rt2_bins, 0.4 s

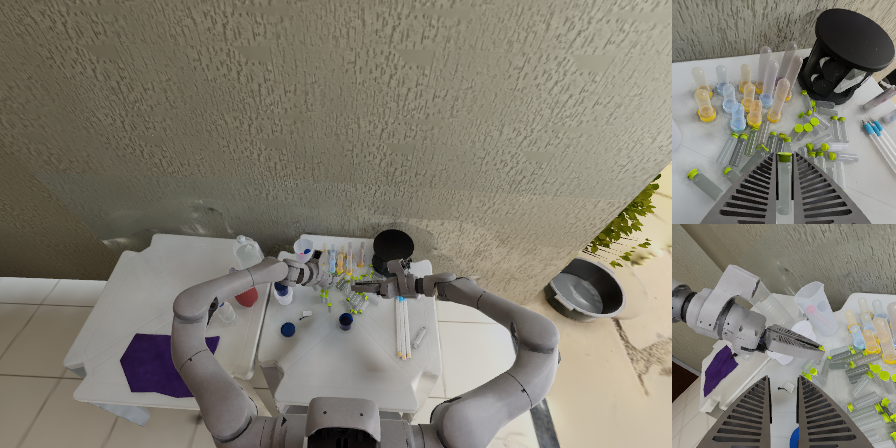R 536 -39 226, 21 87 -45, 69 -46 -56, 31. L 622 52 138, 42 -41 -81, -43 -88 22, 16. Camera -72 -3 1317, 64 4 -76, 4 -100 -2

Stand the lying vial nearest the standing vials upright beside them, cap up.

0 128 128 128 128 128 128 185 128 128 157 95 94 106 228
